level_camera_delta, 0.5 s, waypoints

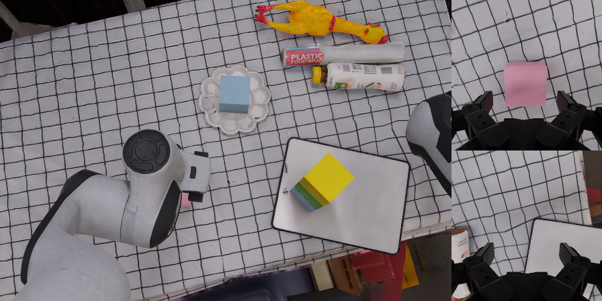R 434 925 232, 0 100 0, -6 0 -100, 85. L -114 982 143, 0 100 0, -12 0 -99, 85. Camera 1096, 0 98 22, 100 0 0

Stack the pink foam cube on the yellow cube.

R500500500500500500499 L500565499500500500501
